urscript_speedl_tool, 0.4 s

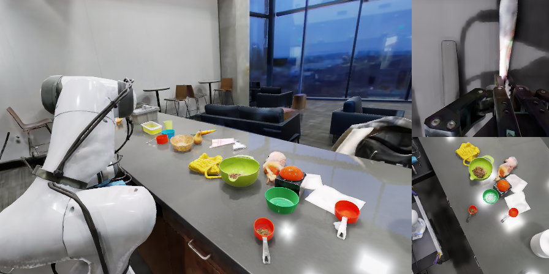R -523 634 799, -5 100 3, -74 -2 -68, 8. Camera 526, -2 33 94, 100 7 0

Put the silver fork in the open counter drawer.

speedl(in_tool([0.001, 0.000, -0.001, 0.00, 0.00, 0.00]), a=5)
rq_move(255)
